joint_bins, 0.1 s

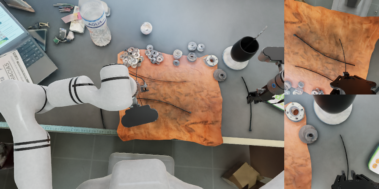R joints 51 50 -115 -57 -91 -106 185, 331 -420 29, -10 -3 -99, 0 -100 3, 22. L joints -89 -81 118 91 97 99 -96, 350 24 56, 24 -12 -96, -23 96 -18, 3. Camera 151 10 739, 26 0 -96, 2 -100 1

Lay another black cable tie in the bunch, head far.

128 128 128 128 128 128 128 90 136 132 122 136 128 131 133 0
